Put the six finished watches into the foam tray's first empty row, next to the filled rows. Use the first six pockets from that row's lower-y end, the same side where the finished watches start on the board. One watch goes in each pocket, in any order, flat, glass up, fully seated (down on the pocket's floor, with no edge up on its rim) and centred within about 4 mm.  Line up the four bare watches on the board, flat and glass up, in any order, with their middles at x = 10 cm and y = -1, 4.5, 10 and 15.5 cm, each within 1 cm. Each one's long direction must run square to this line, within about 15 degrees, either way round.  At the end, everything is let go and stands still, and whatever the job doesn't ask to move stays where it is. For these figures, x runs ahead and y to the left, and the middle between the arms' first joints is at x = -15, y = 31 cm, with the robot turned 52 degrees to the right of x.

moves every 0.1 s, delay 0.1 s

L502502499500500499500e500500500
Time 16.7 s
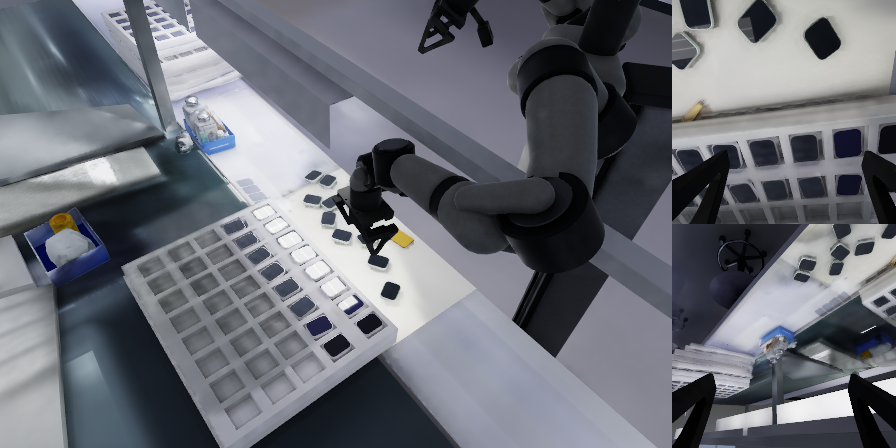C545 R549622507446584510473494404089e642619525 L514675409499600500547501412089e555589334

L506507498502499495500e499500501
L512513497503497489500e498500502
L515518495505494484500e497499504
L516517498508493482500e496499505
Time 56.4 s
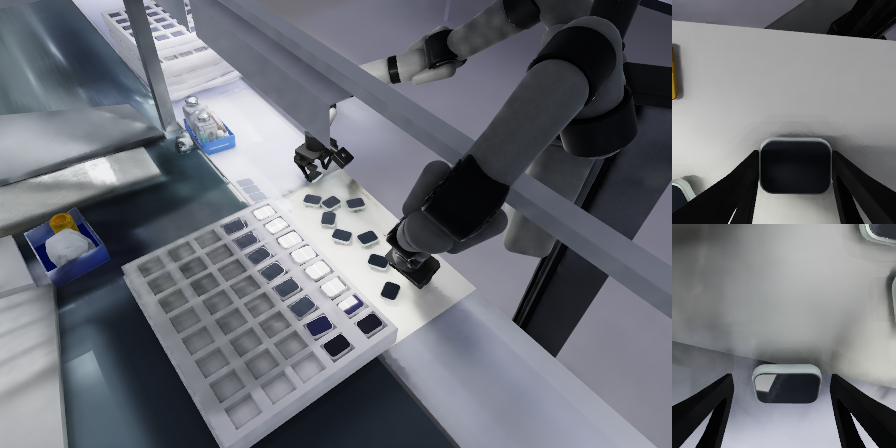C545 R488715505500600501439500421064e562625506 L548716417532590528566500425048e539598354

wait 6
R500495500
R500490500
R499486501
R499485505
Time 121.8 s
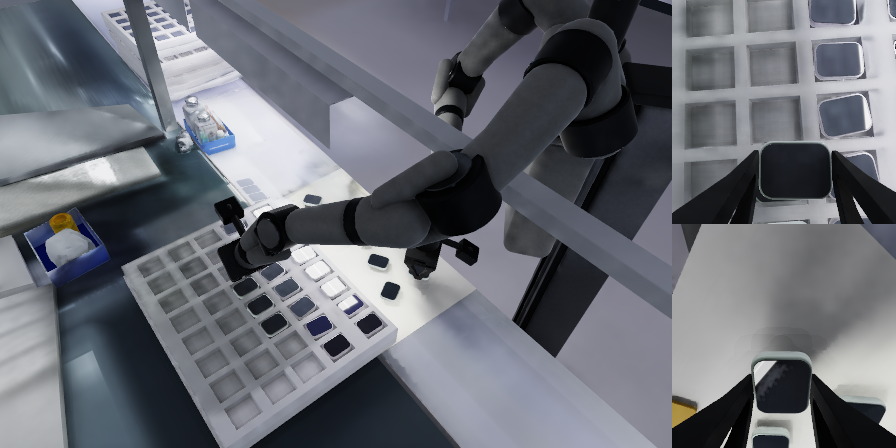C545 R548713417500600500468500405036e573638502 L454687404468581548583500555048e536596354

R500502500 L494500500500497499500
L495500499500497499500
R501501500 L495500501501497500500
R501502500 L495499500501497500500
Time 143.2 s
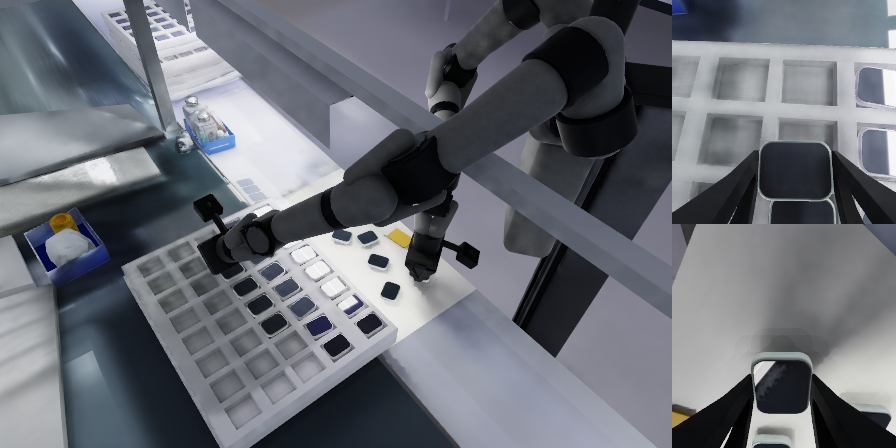C545 R548714417499600501467501406036e568632501 L438692417452571552576503565048e528603374

L499498506
L499499498
L500500498
hold
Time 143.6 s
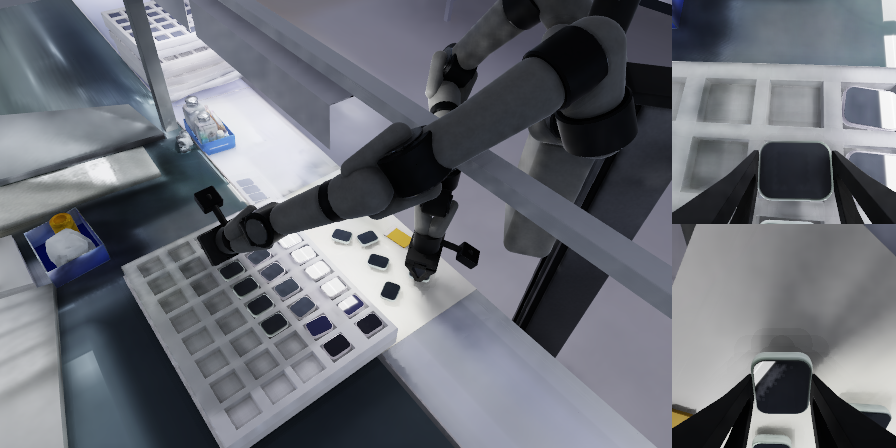C545 R548714417499600501467501406036e568632501 L437692421452570553576503564048e527603377

hold
hold
hold
hold
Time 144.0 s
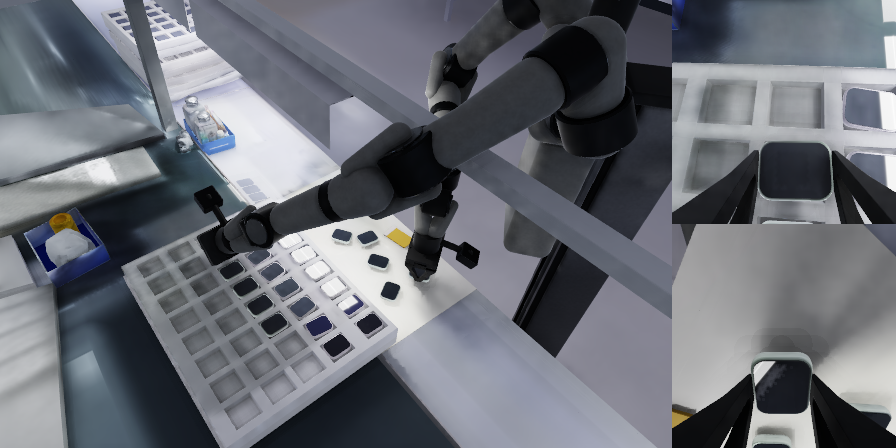C545 R548714417499600501467501406036e568632501 L437691421452570553576503564048e527603377

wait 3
R500501500 L500502501
L500504501
R500502500 L499505502
L500506503
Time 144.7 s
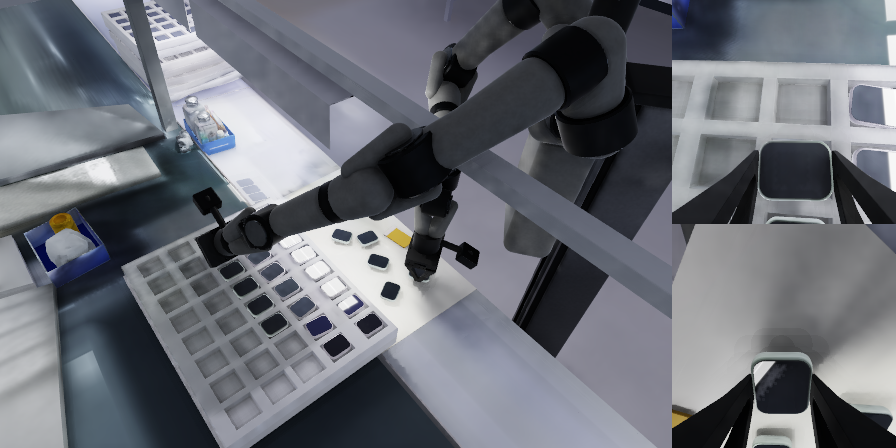C545 R548715417499600501466501406036e568633501 L436692419451570552576504565048e527603377

R500502500 L501505507
L501504506
R500502500 L500504504
R501502500 L500505503
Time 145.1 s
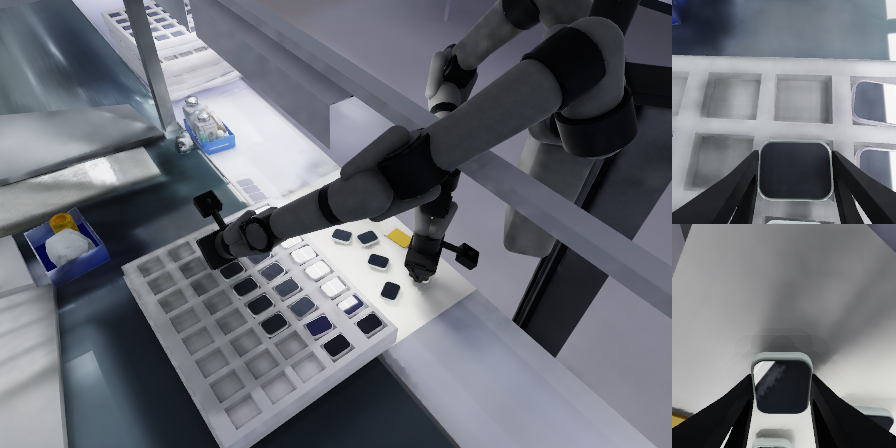C545 R548715417499600501466501406036e568633501 L436694419452570552576504565048e527605378

R501502500 L500506504
L501505505
R500503501 L501503505
R500504501 L501501504
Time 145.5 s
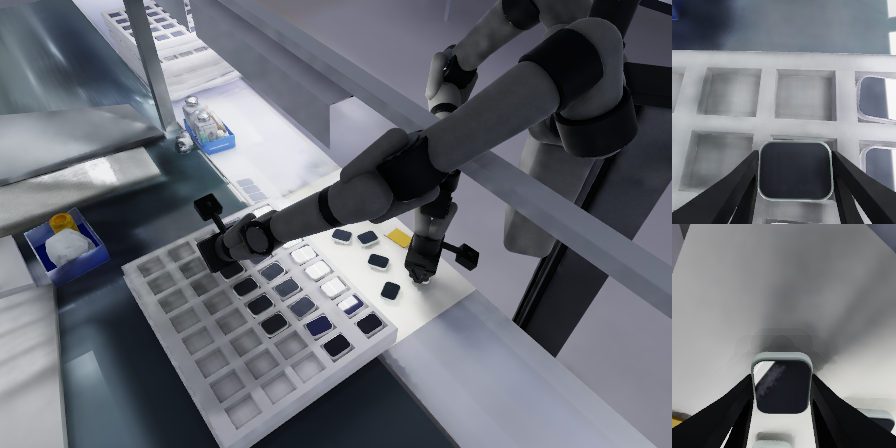C545 R548716417500600501466501406036e568633500 L436695419452570552576504565048e527606379

R501503500 L500500504
L500500503
L500500504
L500500503
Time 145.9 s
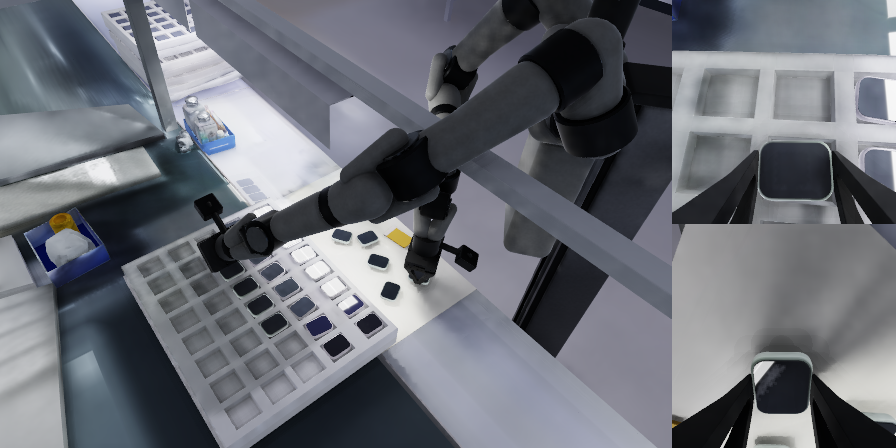C545 R548717417500600501466501406036e568633500 L436695420452570552576504565048e527606379

hold
hold
hold
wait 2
R500500500500500500514 L501500500500500499514
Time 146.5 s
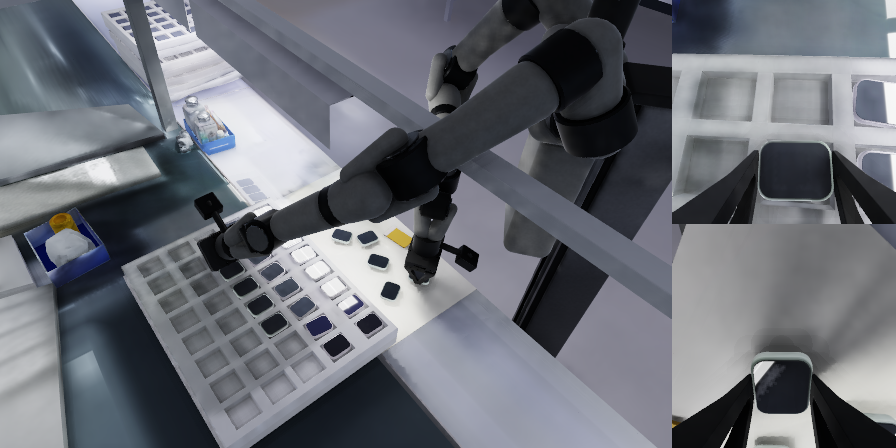C545 R548717417500600501466501406036e568633500 L436695420452570553576504564048e527606380

R500500501500500500508 L500500500500500499508
hold
hold
hold
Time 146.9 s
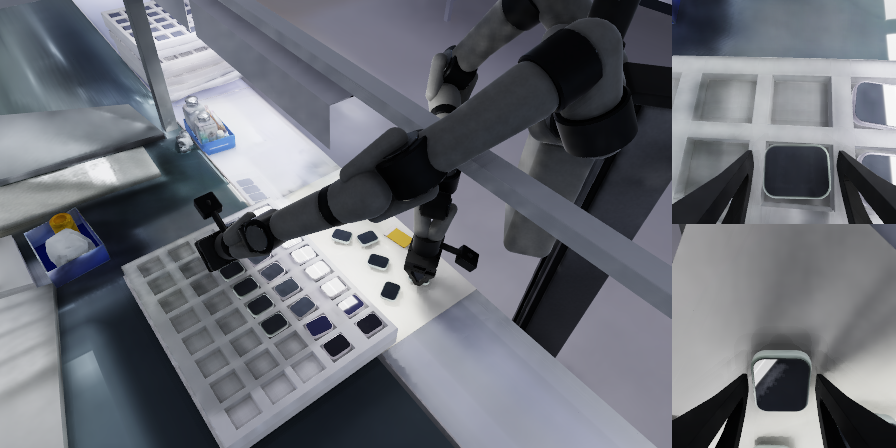C545 R548717417500600501466501406045e568633500 L436695420452570553576504564056e527606380

hold
hold
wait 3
R500497500500500500506 L501497500
R500493499500500500506 L500494500
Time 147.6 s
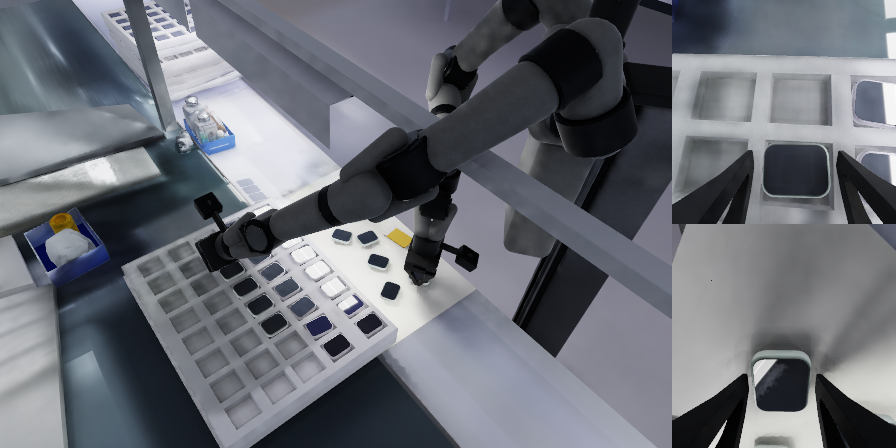C545 R548717417500600501466501406045e568633500 L436695420452570553576503564056e527606380

R500487499 L500489500
R500484501 L498485497
R498487503 L505485491500501501500
R496490504 L512487487500504501500
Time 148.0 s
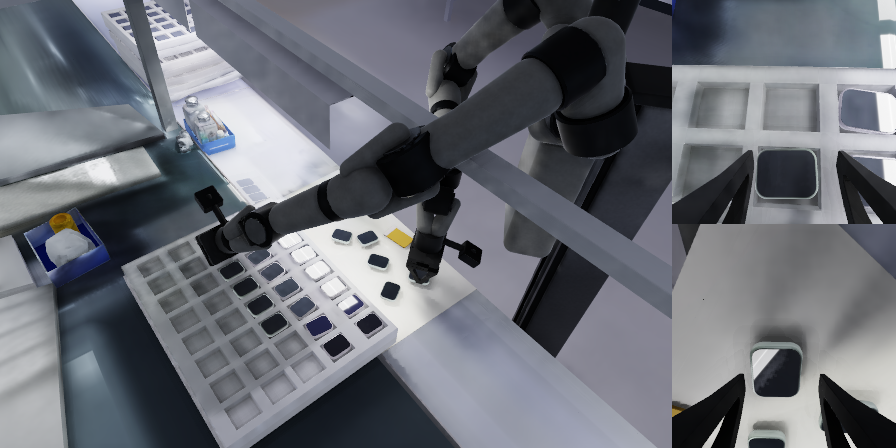C545 R549712416499600500468499405049e568632501 L438692422454571554578502562056e527603378

R492492506 L520491480500507501500
R490493507500502499500 L525493475501509500500
R491495506 L520495480501507500500
R492497505 L520496480500507501500
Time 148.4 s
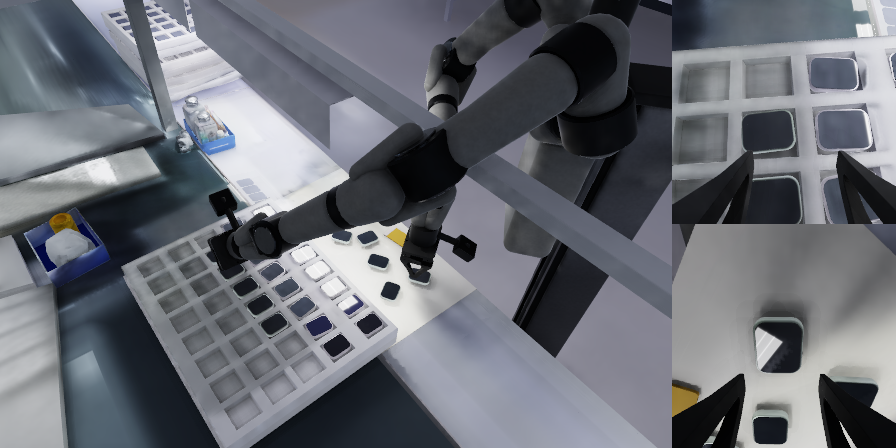C545 R545709418499600500466499406049e568630502 L446690416461571559584502554056e530598369

R490498506 L527495482500510501500
R488498508 L529496481501510500500
R486500509501502500500 L526496477501509500500
R487501508e496493501 L528496478500510501500
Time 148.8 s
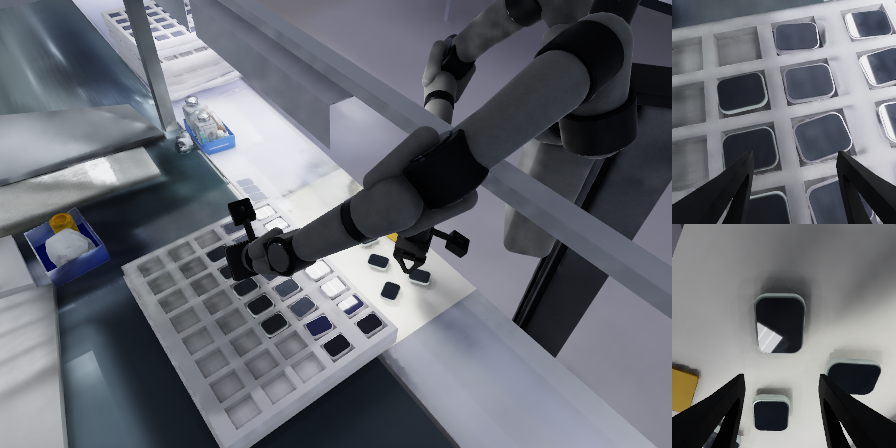C545 R541708419499600500466499406049e567628503 L457689409469570564591501542056e534593361

R487500508e496493500 L528496480500510500500
R487500508501502500500 L528495480501510500500
R487500507 L528495480501510501500
R488501507 L529497480500509500500
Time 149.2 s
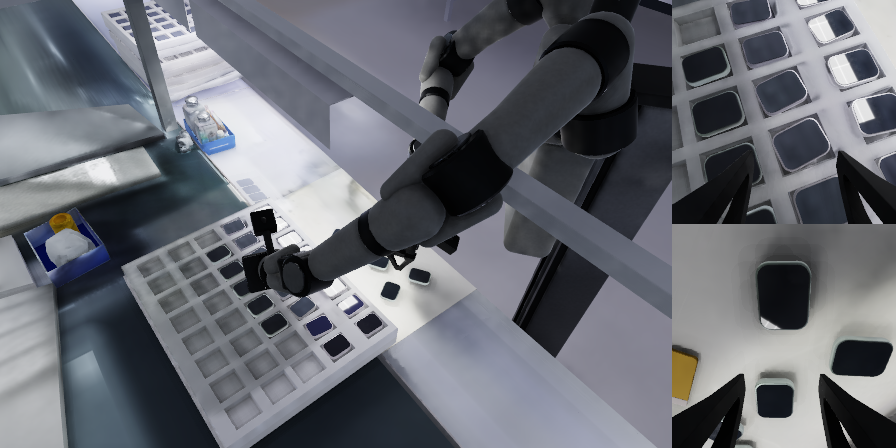C545 R537708422499600500465500406049e566626503 L469688402479570568596501528056e539590355

R487501507 L529497480500509500500
R486501507 L529495481501511500500
R487501507500502500500 L528496481501510500500
R488502507 L528497481500509500500
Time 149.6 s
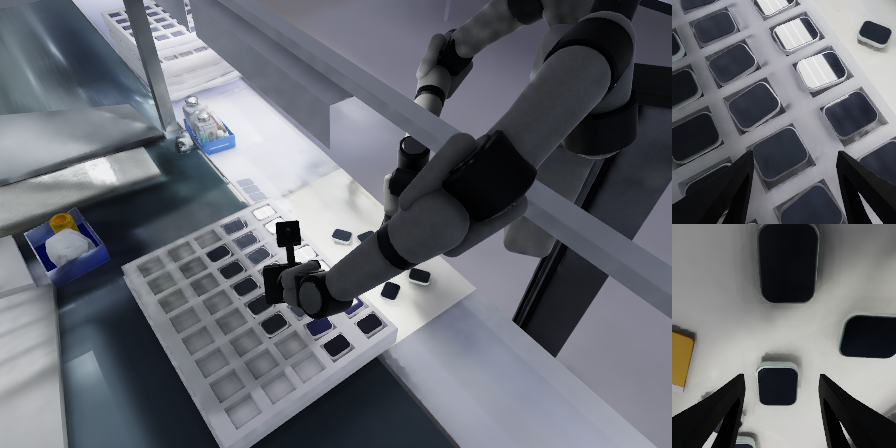C545 R532709424499600500464500407049e566626503 L481688394490570570599501513056e543587350

R490504506 L526497484500509500500
R491505506 L522496486501507500500
R493503504 L517496489501506500500
R496501502 L513498492501504500500
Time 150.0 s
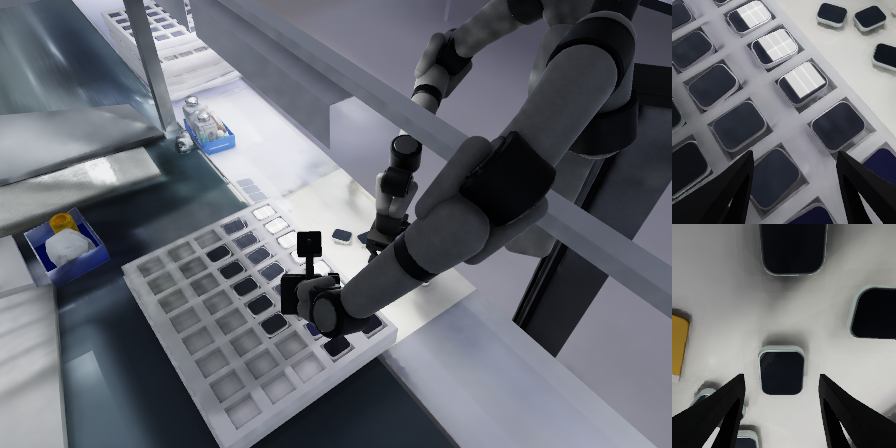C545 R528710427499600501463500407049e565626504 L490687388499571571600500501056e546586347

R497502501 L510498494501503501500
R498503501500502499500 L510498494500503500500
R497503501 L510499494
R498503500 L508498496501502500500
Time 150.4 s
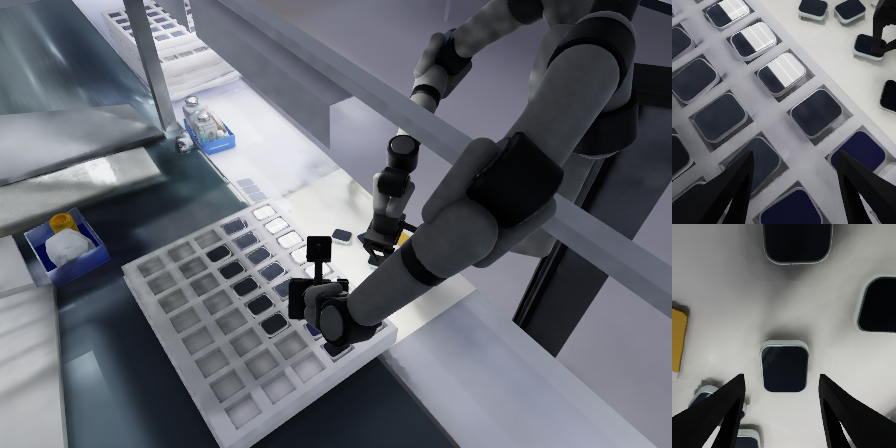C545 R527711428499600501463501407049e565626503 L494687385502571571600500497056e547585346

R499502499 L506498497501503501500
R499502499 L506499496
R499502499 L506499496
R499502500 L506499495500501500500
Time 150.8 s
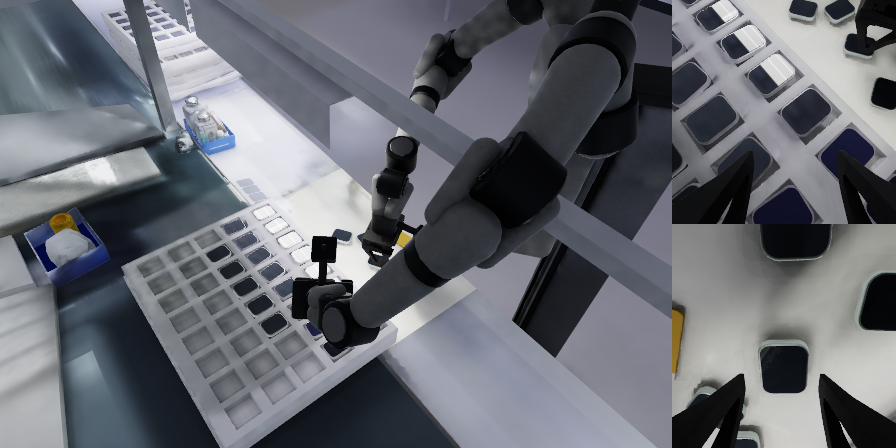C545 R526712428499600501462501408049e565626503 L496687385504570571600500494056e548585346

R499502500 L506498496501502500500
L504498498
L502499498
L501499498
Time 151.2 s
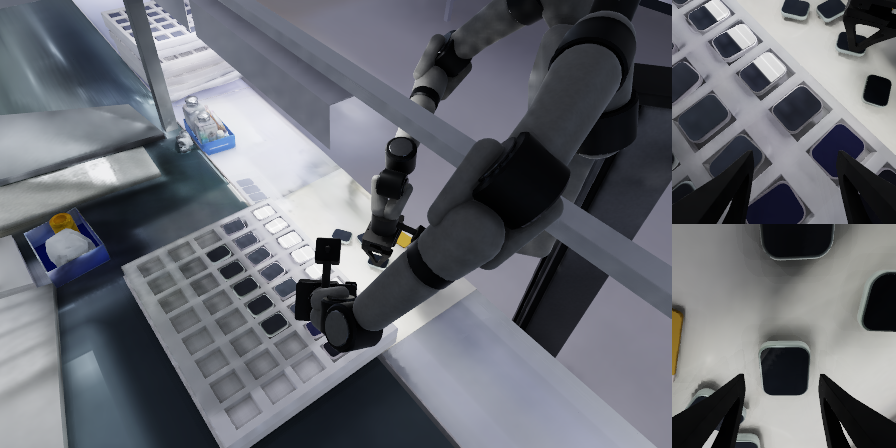C545 R526712428499600501462501408049e565626503 L498686384506570571600500492056e548585345

L501499498
L500499498
hold
hold
hold
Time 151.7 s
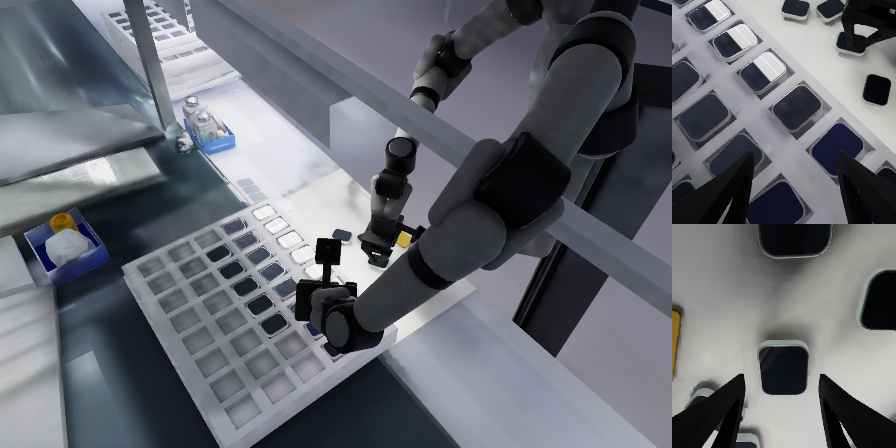C545 R526712428499600501461501408049e565626503 L498686384506570571600500492056e549585345

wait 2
R499502500
R499505500
R499506499500499500500
R498506499
R499503499
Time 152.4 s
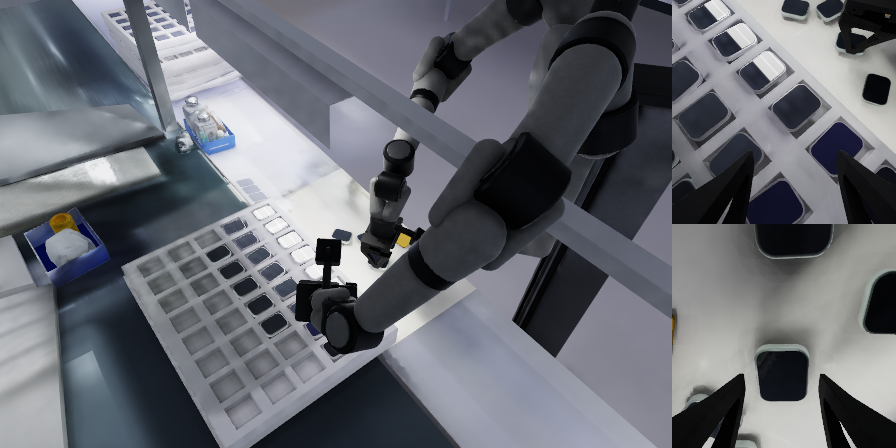C545 R526714428500600501462501408049e565627502 L498686383505570571600500492056e549585345

R499503500
R499505500
R499506500
R500506500
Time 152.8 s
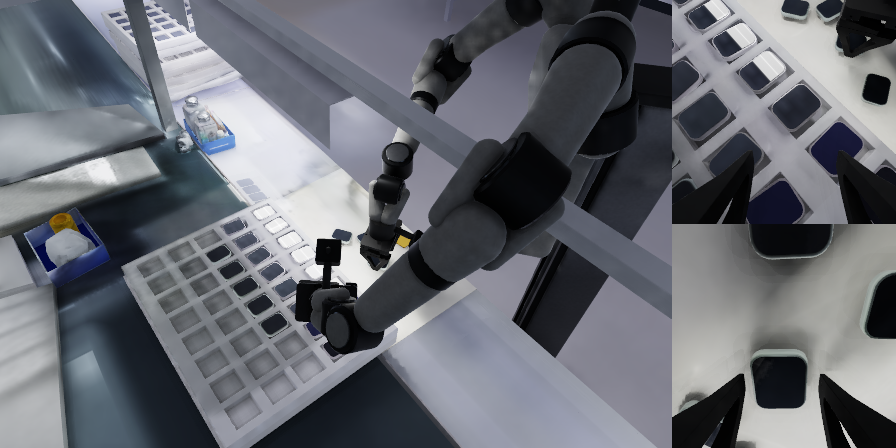C545 R526716427500600500462500408049e565628501 L498686383506570571600500492056e549585345

R500503500
hold
hold
hold
R500501501500499501480
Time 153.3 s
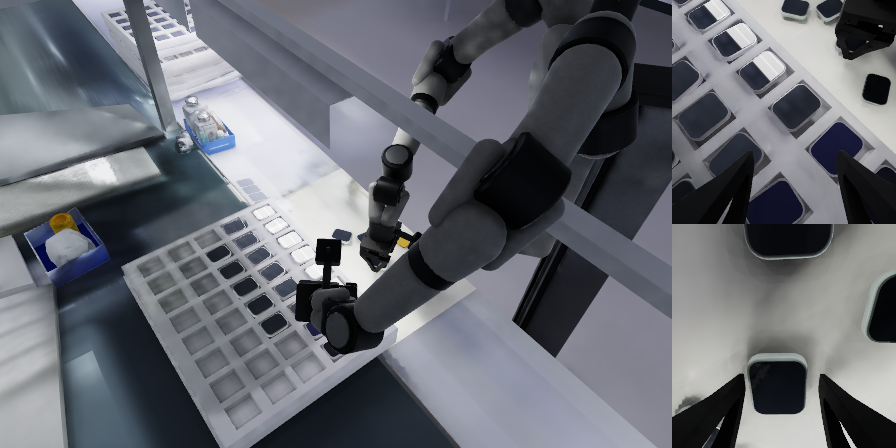C545 R526717427500600500461500408049e565629501 L498686383506570571600500492056e549585345

R500500501500499500480
R500500501500500500489
R500500501501500500494
R500500501501500500494
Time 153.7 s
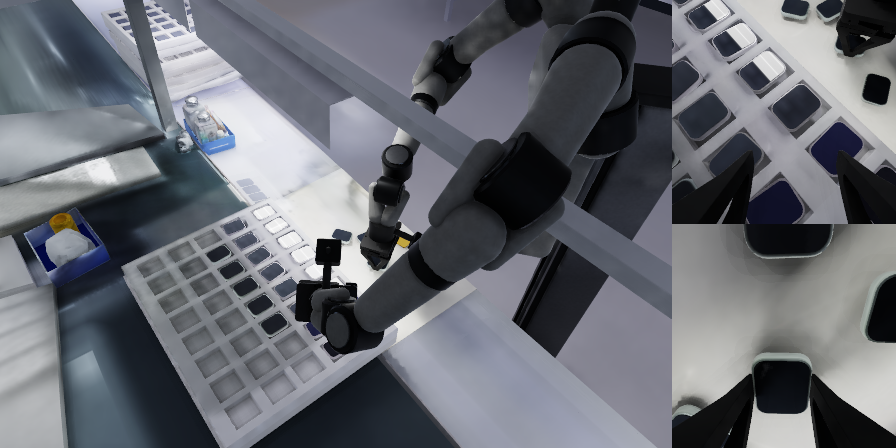C545 R526717427500600500462500407036e565628501 L498686383506570571600500492056e549585345

R500500501500500500494
R500501501500500500504
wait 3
R500497501
R500494500
R501487499
R500482499
R499486499500497500500
R499493500500494500500
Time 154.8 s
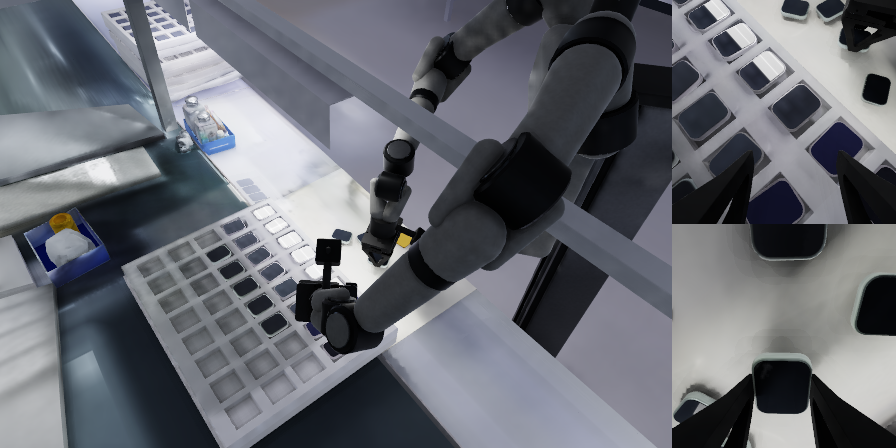C545 R526713427499600500464500407036e565627502 L498686383506570571600500492056e549585345

R500495500500489500500
R499494500500486500500
R497494499499485500500
R496492497499483501500
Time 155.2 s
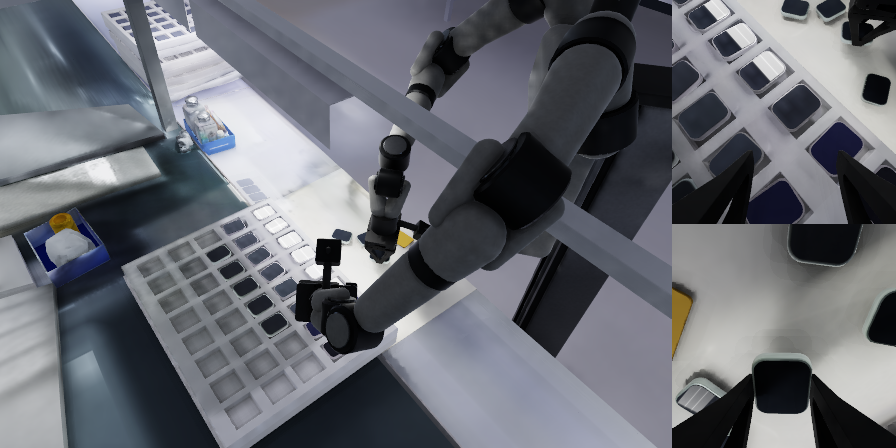C545 R527712428500600501479501402036e563624502 L498686383506570571600500492056e549585345

R496492496499483501500
R496492496499483501500
R496494495499483501500
R495495494500482501500
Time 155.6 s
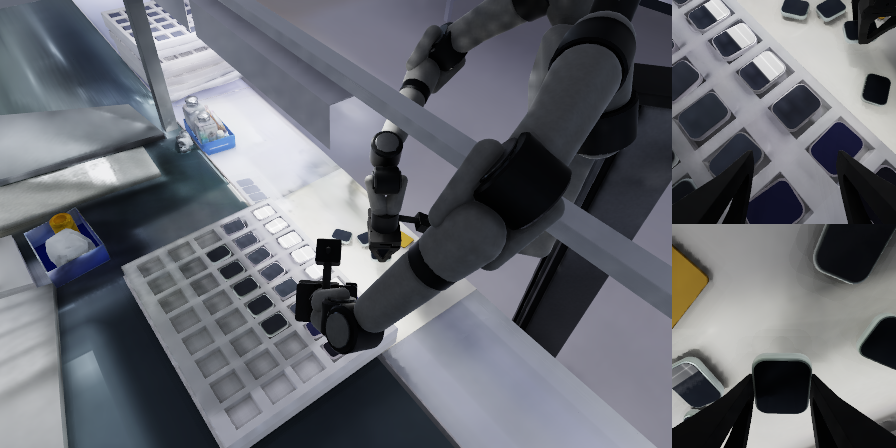C545 R527710427501600501504501400036e560620500 L498686383506570571600500492056e549585345

R496498493500482501500
R496500493499483501500
R497501494499483500500
R497502496499482500500
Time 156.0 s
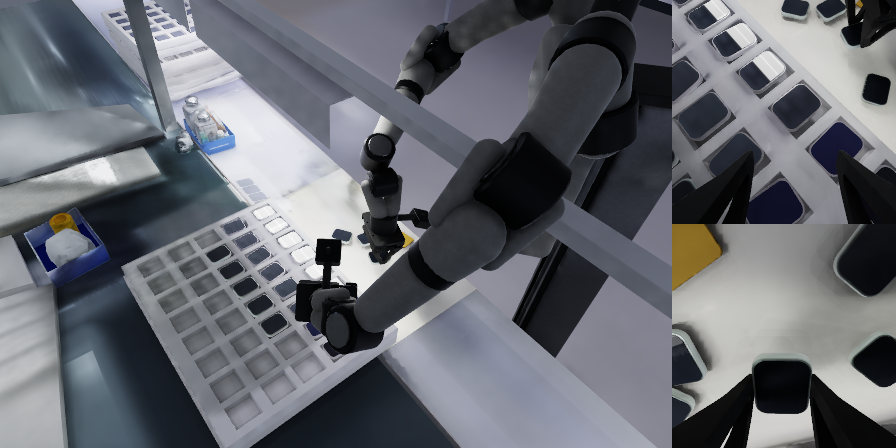C545 R526710426500600501529501404036e557619495 L498686383506570571600500492056e549585345

R498502496499482501500
R499503496499483500500
R499502497499486500500
R499501497500488500500
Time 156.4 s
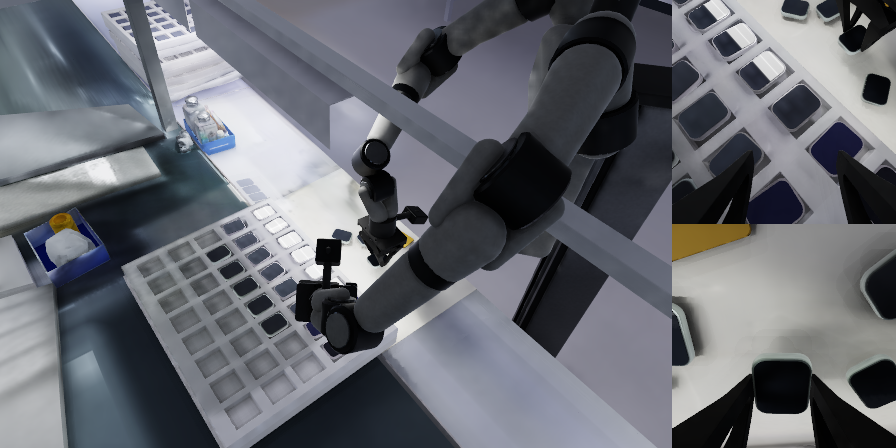C545 R525712425500600500551500414036e555619491 L498686383506570571600500492056e549585345

R500503497500493500500
R500504497e501508498
R501505498
R502506498
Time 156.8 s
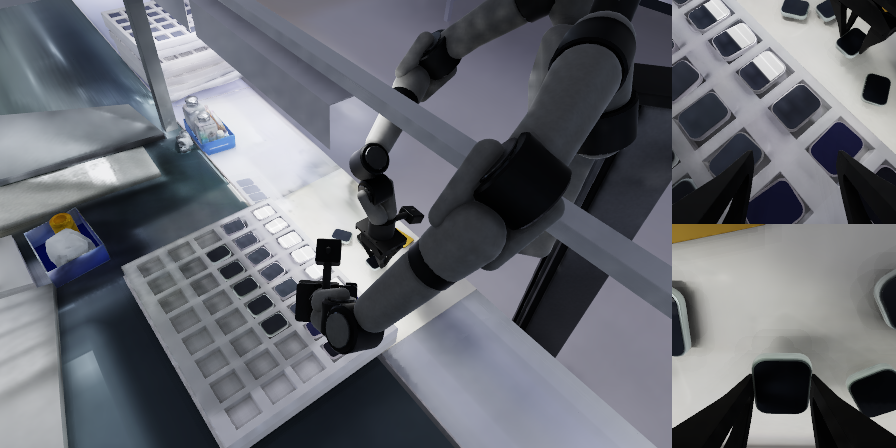C545 R525713425499600500558501419036e555620489 L498686383506570571600500492056e549585345

R500504500
hold
R500499498
R500499498
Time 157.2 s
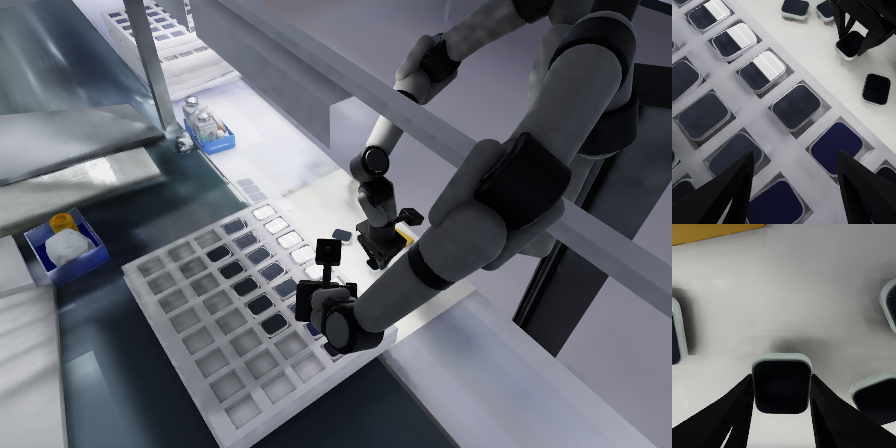C545 R525714425499600501558501419036e555621489 L498686383506570571600500492056e549585345

R500499498
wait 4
R500502500
R500503500
R501504500
R501504500
R501504500
